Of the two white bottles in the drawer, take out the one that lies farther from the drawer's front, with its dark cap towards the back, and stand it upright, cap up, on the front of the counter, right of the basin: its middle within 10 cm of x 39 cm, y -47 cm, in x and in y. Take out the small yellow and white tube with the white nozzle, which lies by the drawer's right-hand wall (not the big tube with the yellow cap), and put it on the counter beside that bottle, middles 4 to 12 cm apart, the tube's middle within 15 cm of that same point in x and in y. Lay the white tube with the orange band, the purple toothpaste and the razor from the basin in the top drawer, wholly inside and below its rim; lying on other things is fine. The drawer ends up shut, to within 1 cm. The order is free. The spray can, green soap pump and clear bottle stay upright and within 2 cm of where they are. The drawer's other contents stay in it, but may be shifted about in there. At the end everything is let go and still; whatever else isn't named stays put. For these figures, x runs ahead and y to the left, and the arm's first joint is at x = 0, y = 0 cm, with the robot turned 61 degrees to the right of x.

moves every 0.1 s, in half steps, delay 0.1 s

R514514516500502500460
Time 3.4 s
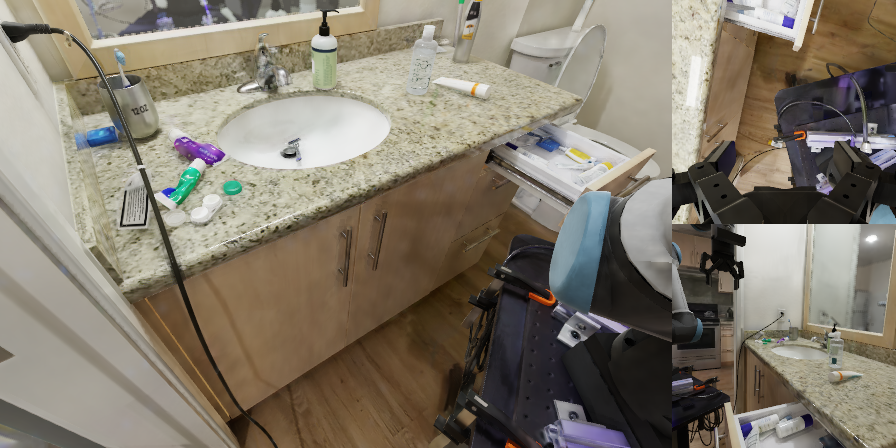C545 R605517369500600498574499433085

R526530530500504500460
R554560562500510500460
R579588588500514500490
R598608608500518500460
R609622620500520500460
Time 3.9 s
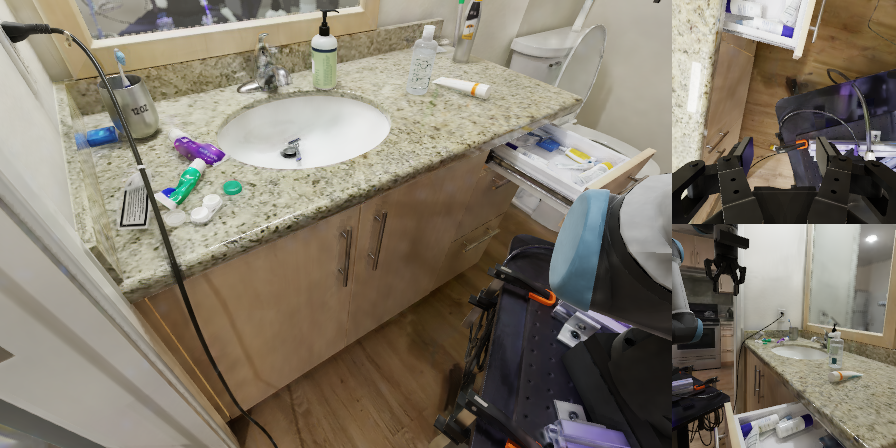C545 R611522375500600499572499431050

R616630627500522500460
R617634629500522500460
R619638630500522502467
R619638630500522502482
R617634629500522502494
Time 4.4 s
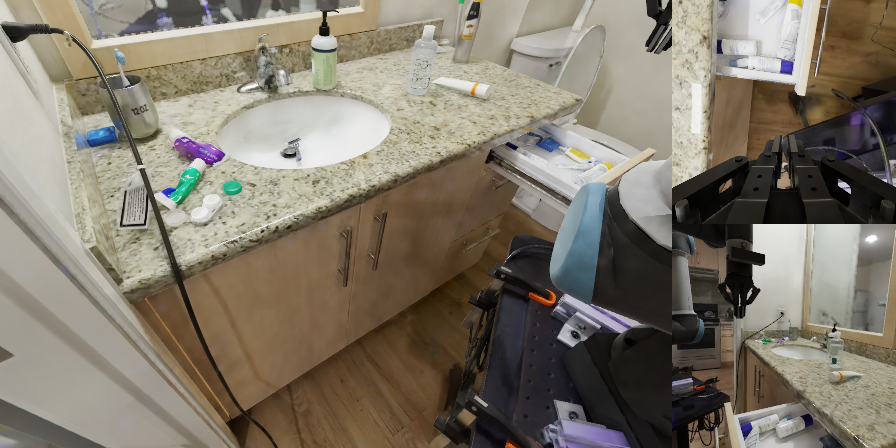C545 R628540395500600500564499423006

R616632627500522500495
R598612608500518500500
R581594588500516500500
R555564558500510500500
R534540535500506500499
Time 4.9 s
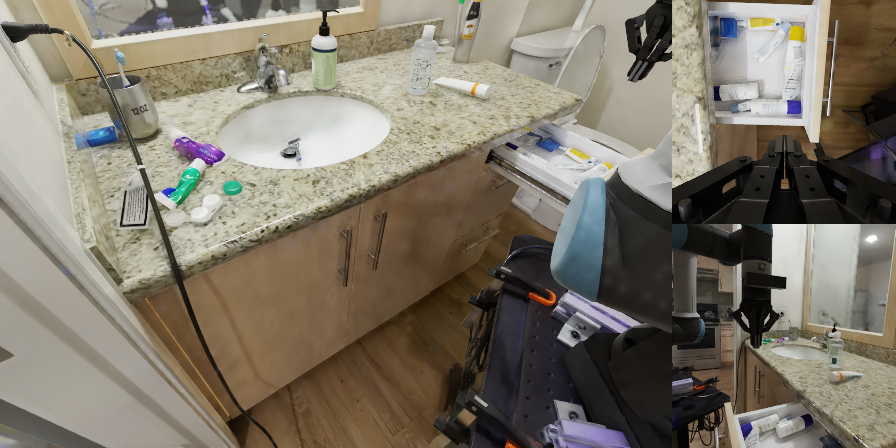C545 R643558412500600500556500417001

R518524519
R509514509
R506508503
R502506500
hold
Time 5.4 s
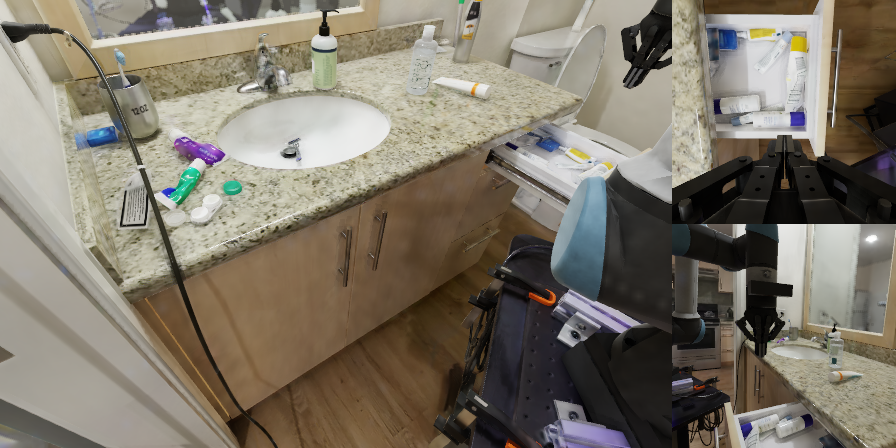C545 R646561416500600500555500416001

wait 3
R510522499
R522546503
R546596506
R567640511
R583676514
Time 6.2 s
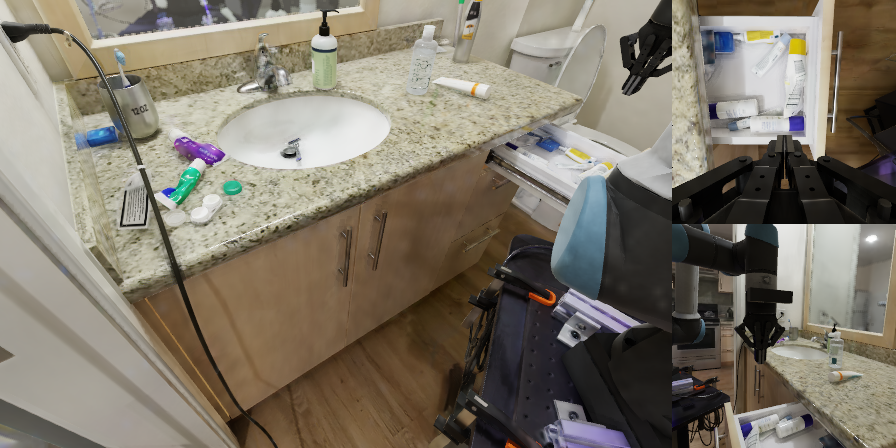C545 R649567416500600500555500416001

R595698513
R590696508
R583688501
R564656491
R549626481
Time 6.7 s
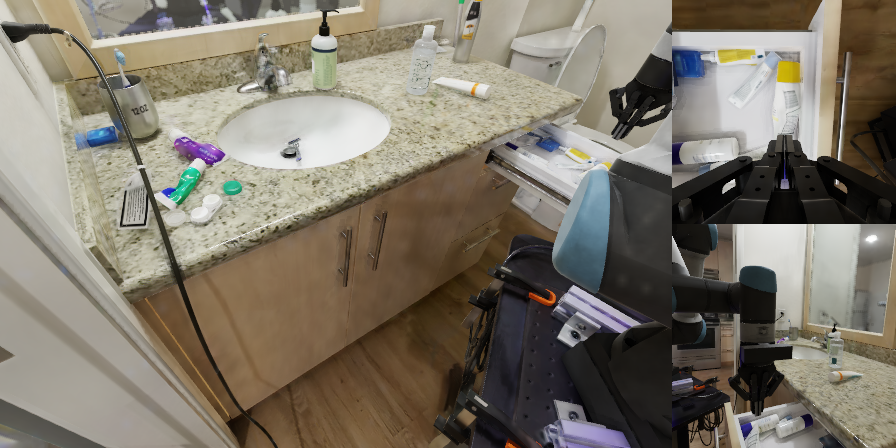C545 R662594418500600500554500416001

R534584476
R523552477
R515528480
R510514483
R508508485
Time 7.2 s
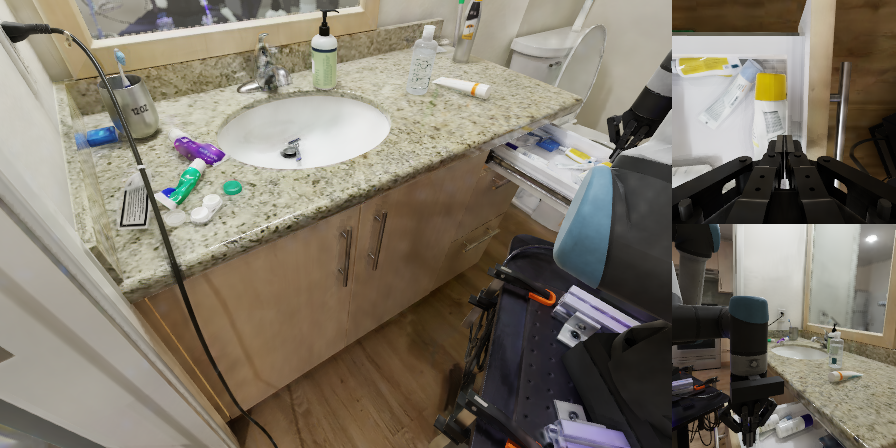C545 R668606415500600500554500416001

R508506485
R511504479
R516502474
R523500463
R529498452
